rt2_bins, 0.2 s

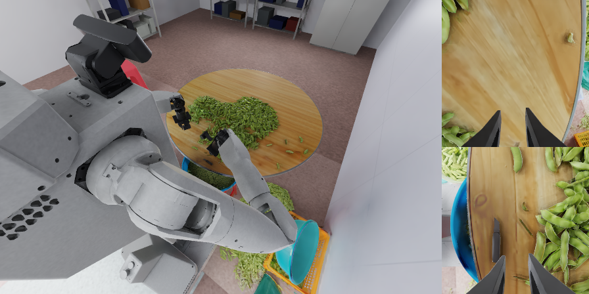R 407 -28 84, 2 41 -91, 100 -5 0, 23. L 473 237 77, -1 0 -100, -86 51 1, 24. Camera -49 -379 906, 50 32 -80, 54 -84 0

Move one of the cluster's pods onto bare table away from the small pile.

0 145 125 127 109 131 130 190 128 128 128 128 128 128 189
